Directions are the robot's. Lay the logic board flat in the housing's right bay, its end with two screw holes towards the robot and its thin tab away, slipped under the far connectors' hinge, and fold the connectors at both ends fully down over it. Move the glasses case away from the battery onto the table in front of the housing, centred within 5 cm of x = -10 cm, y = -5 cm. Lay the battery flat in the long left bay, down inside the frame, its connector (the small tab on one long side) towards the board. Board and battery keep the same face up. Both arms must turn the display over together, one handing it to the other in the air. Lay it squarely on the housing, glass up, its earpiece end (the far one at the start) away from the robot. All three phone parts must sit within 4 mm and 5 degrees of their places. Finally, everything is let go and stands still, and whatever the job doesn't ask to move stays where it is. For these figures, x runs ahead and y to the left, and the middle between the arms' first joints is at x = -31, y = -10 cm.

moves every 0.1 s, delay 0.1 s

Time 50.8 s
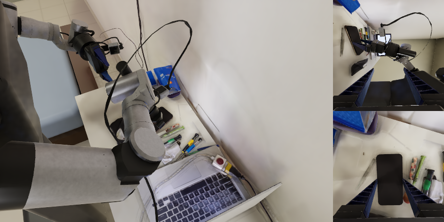C555 R490688371524594526570501429073e484604294 L452643392565500424500400500088e364606419

hold
R500500500500500500514
R500499500500500500508
hold
hold
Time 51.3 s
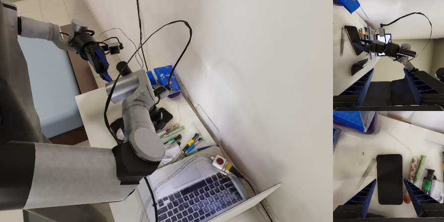C555 R490688371524594526570501429081e484604294 L452643392565500424500400500088e364606419

hold
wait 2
R500498500
R500491500
R500485500
R498475496
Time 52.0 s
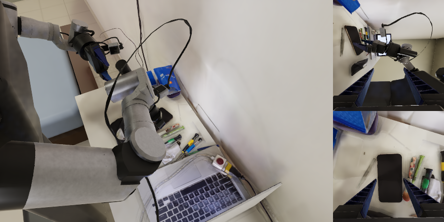C555 R490687371524594525570501429080e485604294 L452643392565500424500400500088e364606419

R496468491
R496474494
R497484496
R499493498
R500498500
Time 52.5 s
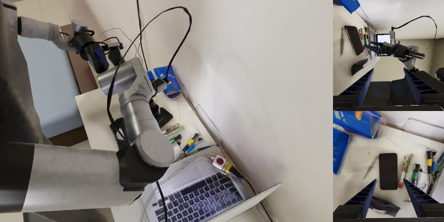C555 R488675367524594525570501429080e489600290 L452643392565500424500400500088e364606419

hold
hold
hold
hold
hold
